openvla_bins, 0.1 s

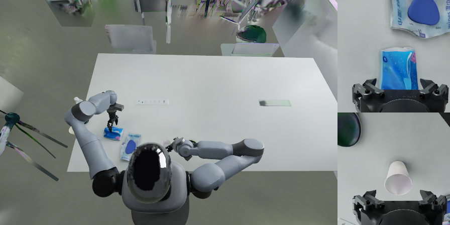R 0 228 1168, -32 9 94, -74 60 -31, 94. L -443 130 1295, -12 80 59, -19 57 -80, 94. Camera 1274, 2 -44 -90

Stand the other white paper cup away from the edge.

128 128 128 128 128 128 233 115 117 117 134 121 121 235
